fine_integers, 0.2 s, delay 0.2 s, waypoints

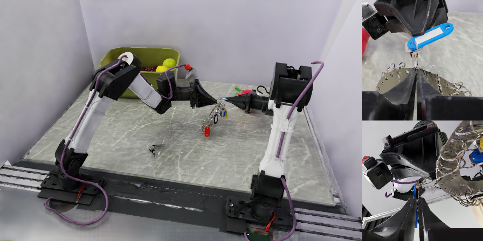R 394 -185 154, 26 96 -7, -39 4 -92, 3. L 389 -126 143, 5 -99 11, -100 -5 0, 2. Camera -452 -143 705, 77 14 -62, 17 -98 0
39374,-18500,15445,-15538,5345,1039,347,38871,-12595,14340,11600,-11002,12954,217

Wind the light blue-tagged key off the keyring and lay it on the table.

39777,-18824,15081,-15820,5621,300,0,38816,-11591,13569,11725,-11124,12642,15
